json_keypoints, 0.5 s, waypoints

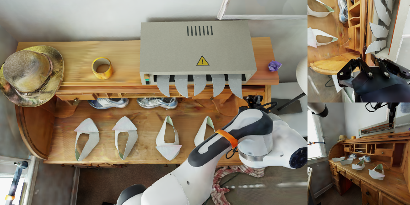R 684 -454 613, 69 16 -70, 70 11 71, 40. Camera 335 -145 1435, 34 8 -94, 16 -99 -2
{"arm": {"points": [600.9, -473.4, 697.1, 663.0, -457.0, 591.4, 704.8, -450.6, 634.0]}}

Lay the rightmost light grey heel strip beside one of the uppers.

{"arm": {"points": [596.2, -452.2, 639.6, 692.4, -430.8, 564.9, 715.7, -426.9, 620.1]}}
